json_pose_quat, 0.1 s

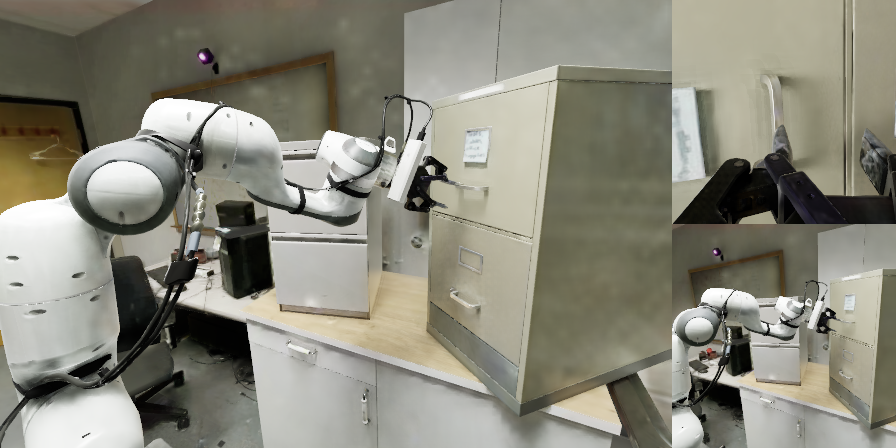R 698 -322 519, 62 -68 -39, -26 29 -92, 56. Camera -86 -496 639, 81 54 -24, 54 -84 -5
{"arm": {"position": [0.698, -0.322, 0.519], "rotation": [0.199, -0.297, 0.779, -0.515], "gripper": 0.056}}

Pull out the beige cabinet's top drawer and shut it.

{"arm": {"position": [0.714, -0.333, 0.536], "rotation": [0.212, -0.312, 0.767, -0.518], "gripper": 0.055}}
